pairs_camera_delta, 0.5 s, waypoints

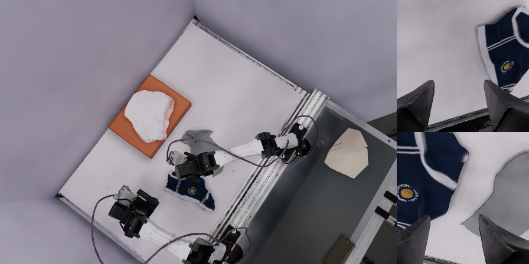R -19 175 1278, -33 16 93, 29 -92 26, 57. L -206 316 1212, -2 -17 99, 61 -78 -12, 59. Camera 1394, 0 -18 -98

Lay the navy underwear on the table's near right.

R: position x=+8 y=+11 z=+8 rotation rx=+0.3 ry=+2.9 rz=+4.8 grip=+1 | L: position x=+0 y=+0 z=+0 rotation rx=+0.0 ry=-0.1 rz=+0.0 grip=-1
